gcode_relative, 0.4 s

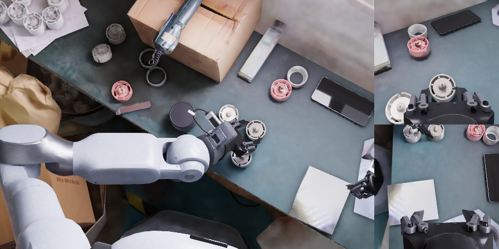R 350 -321 180, 12 16 -98, 95 -32 6, 79. L 419 -75 57, 49 -51 -71, -69 -73 5, 52. Camera 110 34 1329, 22 5 -97, 24 -97 0

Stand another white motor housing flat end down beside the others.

T1 G91 G1 X-0.3 Y0.1 Z-0.3 A0.0 B0.0 C0.0 S79.7
T2 G91 G1 X2.1 Y-1.6 Z2.9 A-0.4 B-0.3 C0.1 S10.7
